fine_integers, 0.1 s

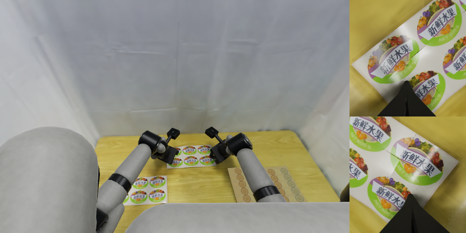R 488 -97 14, 24 39 -89, 62 -77 -17, 0. L 483 83 14, 26 -36 -90, -57 -81 17, 0. Base. Camera 63 64 704, 70 1 -71, 0 -100 -1
48807,-9671,1373,-26470,-8812,-5163,0,48255,8349,1409,26940,-7972,5190,0,0,0,0

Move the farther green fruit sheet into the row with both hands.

48517,-9679,1097,-26472,-8788,-5037,0,47841,7796,1215,26792,-7985,5096,0,-8,0,-5
